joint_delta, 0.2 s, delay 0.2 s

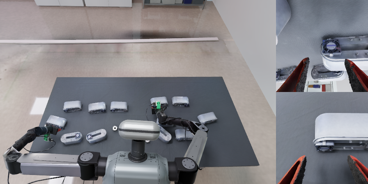R joints 12 145 -71 -82 -67 82, 553 -146 78, 78 15 -61, 19 -98 0, 57. L joints -6 85 -88 -21 27 -145, 312 650 88, 46 -11 -88, 28 96 2, 57. Camera -129 7 1303, 57 1 -82, 5 -100 2

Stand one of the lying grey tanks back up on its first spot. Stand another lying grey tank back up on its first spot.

R506506486509512493501 L511502487473485507501
